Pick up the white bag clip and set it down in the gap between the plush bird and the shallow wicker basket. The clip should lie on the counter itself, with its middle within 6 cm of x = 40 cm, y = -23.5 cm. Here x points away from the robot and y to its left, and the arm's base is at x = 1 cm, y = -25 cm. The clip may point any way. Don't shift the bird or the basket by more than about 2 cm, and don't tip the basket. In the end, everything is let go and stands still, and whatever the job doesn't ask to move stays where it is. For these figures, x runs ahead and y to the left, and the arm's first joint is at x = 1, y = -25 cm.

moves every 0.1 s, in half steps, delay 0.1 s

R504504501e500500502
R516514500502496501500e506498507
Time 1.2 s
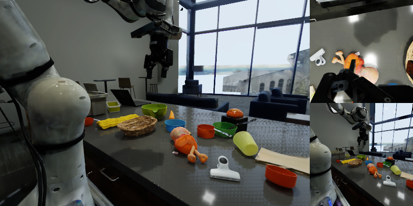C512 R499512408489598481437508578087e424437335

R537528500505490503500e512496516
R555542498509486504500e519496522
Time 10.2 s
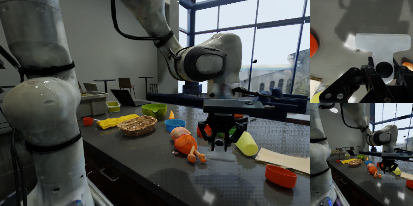C512 R549568367500600500403500524032e451437349

R502496500
hold
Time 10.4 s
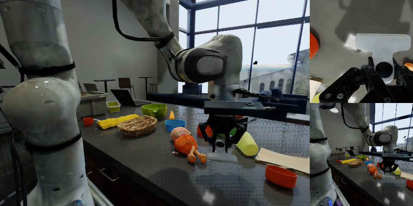C512 R550568367501600500403501524032e452437349

hold
hold
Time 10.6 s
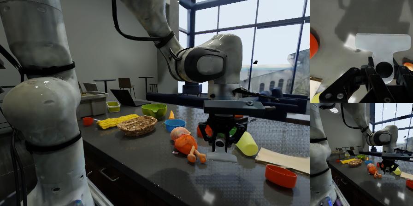C512 R549568367500600500403500524032e451437349

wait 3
R482476519
R463450537
R447446553
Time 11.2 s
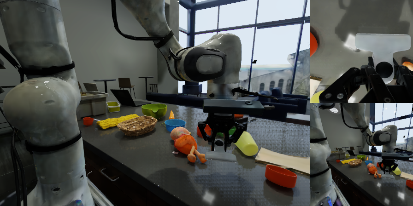C512 R548566369500600500403500524032e449437348

R446466549
R453488544
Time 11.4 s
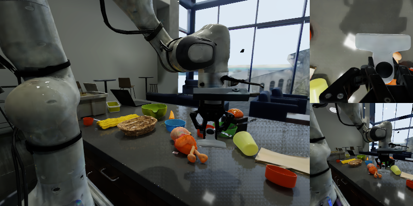C512 R542560375501600500403500524032e442436347

R455492547
R450488551
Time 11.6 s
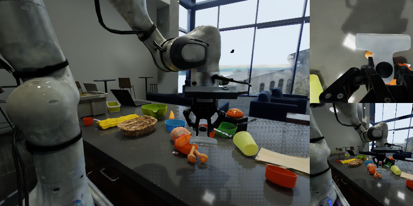C512 R538559380500600500403500524032e438436346

R452494548
R453498546
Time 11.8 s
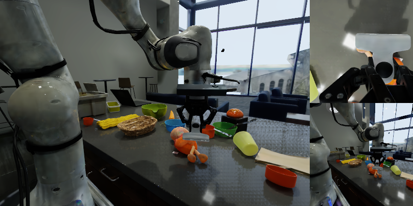C512 R533558385500600500403500524032e435436346

R452500548
R457500543
